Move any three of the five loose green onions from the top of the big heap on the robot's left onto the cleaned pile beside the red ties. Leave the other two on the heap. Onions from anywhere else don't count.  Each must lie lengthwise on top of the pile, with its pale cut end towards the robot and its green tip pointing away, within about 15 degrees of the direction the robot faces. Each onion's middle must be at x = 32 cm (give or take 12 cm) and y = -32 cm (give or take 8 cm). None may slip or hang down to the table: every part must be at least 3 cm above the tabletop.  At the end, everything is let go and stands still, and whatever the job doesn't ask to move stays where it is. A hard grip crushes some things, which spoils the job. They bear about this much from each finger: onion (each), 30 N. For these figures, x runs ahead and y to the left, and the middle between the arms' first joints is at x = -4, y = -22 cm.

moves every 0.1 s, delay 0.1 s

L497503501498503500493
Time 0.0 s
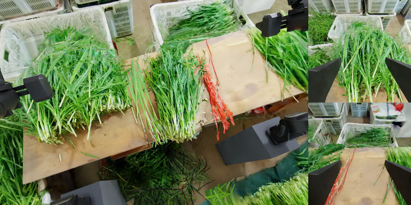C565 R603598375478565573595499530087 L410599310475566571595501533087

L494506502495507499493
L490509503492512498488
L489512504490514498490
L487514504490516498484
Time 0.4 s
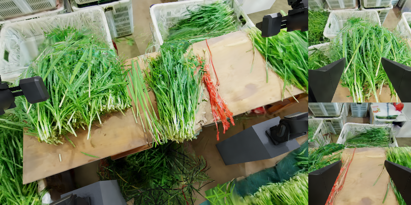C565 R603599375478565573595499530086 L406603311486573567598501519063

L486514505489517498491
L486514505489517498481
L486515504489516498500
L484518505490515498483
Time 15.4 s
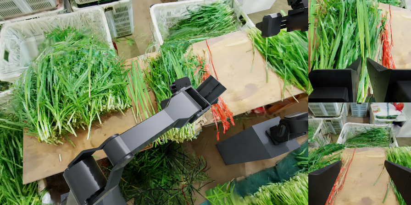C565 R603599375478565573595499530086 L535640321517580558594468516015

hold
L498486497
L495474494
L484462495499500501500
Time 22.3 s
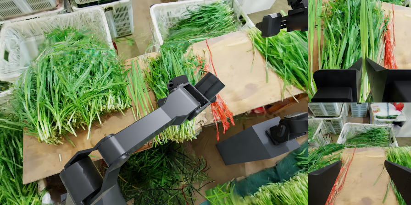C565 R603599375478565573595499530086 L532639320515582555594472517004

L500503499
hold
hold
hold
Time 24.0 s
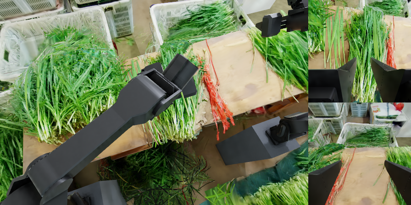C565 R603599375478565573595499530086 L508619317515582555594471518029

L444484498500500500505
L456487499500500500506
L466491499
L483496499
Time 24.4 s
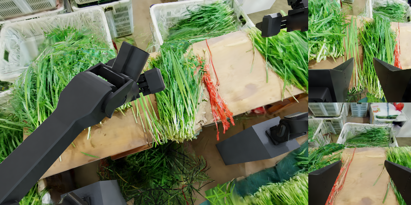C565 R603599375478565573595500530086 L486612316515582555594471518039

L495499499
hold
hold
hold
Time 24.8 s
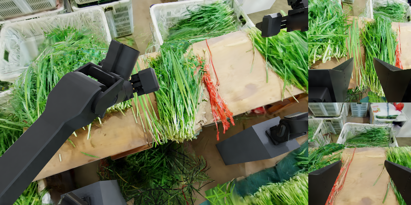C565 R603599375478565573595500530086 L485612316515582555594471517039

hold
hold
hold
hold
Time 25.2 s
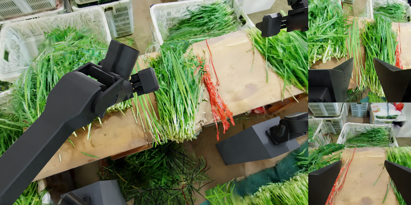C565 R603599375478565573595500530086 L485611316515582555594471518039

hold
hold
hold
hold
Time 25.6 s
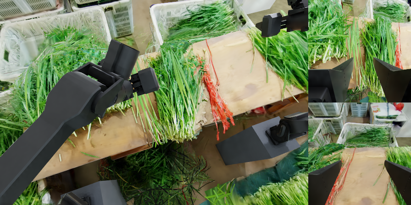C565 R603599375478565573595500530086 L485611316515582555594471518039

hold
hold
hold
hold
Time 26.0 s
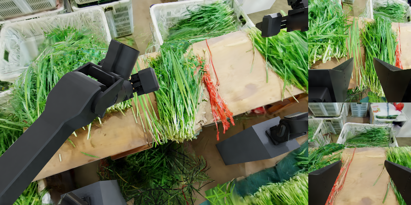C565 R603599375478565573595500530086 L485611316515582555594471518039

done
